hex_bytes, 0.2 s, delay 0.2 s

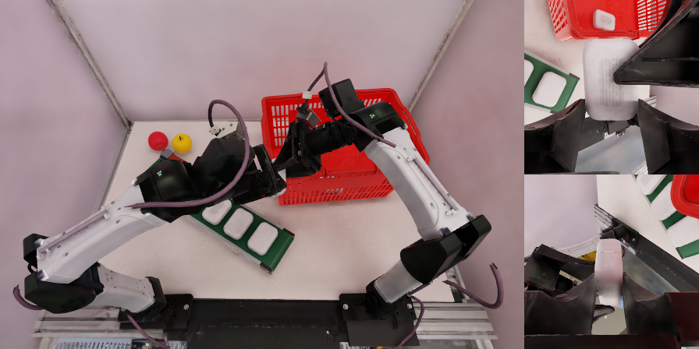R 25 530 373, -81 59 6, 59 81 2, 27. L 3 528 337, 48 59 65, 80 -59 -6, 60. Camera 872, -2 83 56, 100 2 0

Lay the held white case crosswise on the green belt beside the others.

8008008008008008006117FA80F808800800800C7C
